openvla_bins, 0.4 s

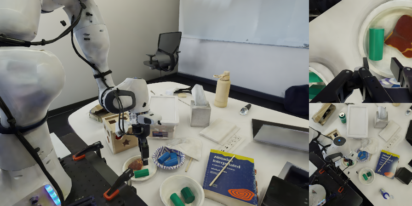R -42 241 761, 8 98 17, -20 -15 97, 40. Camera 622, -2 -90 -44

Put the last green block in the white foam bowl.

130 146 132 128 128 128 116
